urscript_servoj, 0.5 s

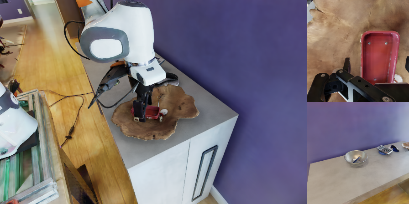R joints -15 19 -3 -150 3 170 25, 398 -135 39, 0 0 -100, 70 71 0, 88. Camera 209 -527 450, 38 67 -64, 84 -53 -5
servoj([-0.2701, 0.3302, -0.0461, -2.6250, 0.0511, 2.9717, 0.4340])
rq_move(0)

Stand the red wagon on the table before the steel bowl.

servoj([-0.2715, 0.3311, -0.0447, -2.6303, 0.0529, 2.9776, 0.4298])
rq_move(11)
